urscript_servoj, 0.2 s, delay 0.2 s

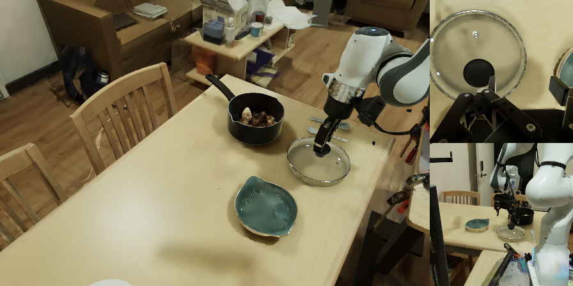R joints 28 14 4 -144 16 164 25, 418 269 140, 5 15 -99, 12 98 15, 74. Camera 359 1027 800, 35 -63 -69, -86 -50 2
servoj([0.4912, 0.2365, 0.0775, -2.5073, 0.2768, 2.8620, 0.4418])
rq_move(39)

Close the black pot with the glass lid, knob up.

servoj([0.4891, 0.1993, -0.0270, -2.4720, 0.0013, 2.6780, 0.2503])
rq_move(0)
